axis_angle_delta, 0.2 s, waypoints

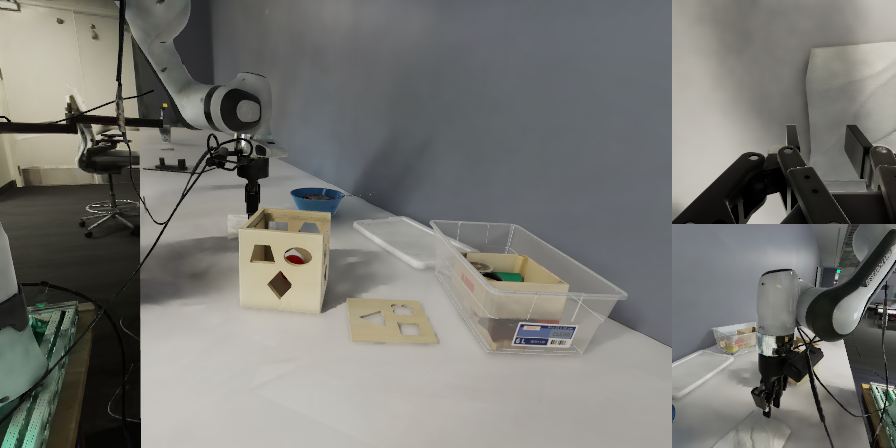R 461 272 48, -2 -1 -100, 26 97 -2, 39. Camera 238 -632 345, 43 85 -30, 90 -44 6

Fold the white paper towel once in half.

position: 0.0 0.0 -1.5; rotation: 0.32 -0.95 -0.04 1.4; gripper: 4.0
